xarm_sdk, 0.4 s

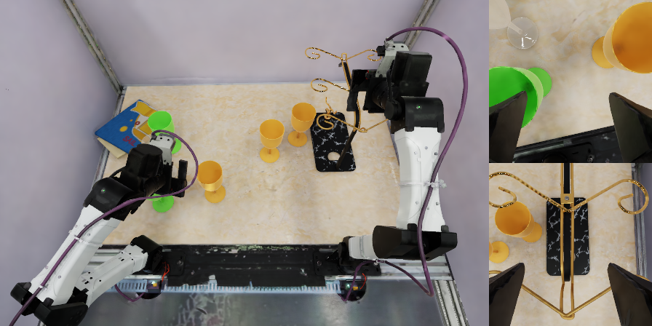R 364 -322 356, 83 0 -55, 0 -100 0, 86. L 200 225 208, 69 -16 -71, -23 -97 -1, 86. Camera -162 -15 954, 48 3 -87, 1 -100 -3
right.set_servo_cartesian([364.2, -321.8, 355.8, -179.9, -56.4, 0.0])
right.set_gripper_position(839)
left.set_servo_cartesian([200.2, 225.2, 208.5, -179.1, -45.2, -14.0])
left.set_gripper_position(843)

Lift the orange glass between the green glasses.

right.set_servo_cartesian([364.2, -321.9, 355.8, -180.0, -56.3, 0.1])
right.set_gripper_position(850)
left.set_servo_cartesian([236.1, 175.4, 220.1, -179.3, -47.4, -14.7])
left.set_gripper_position(850)
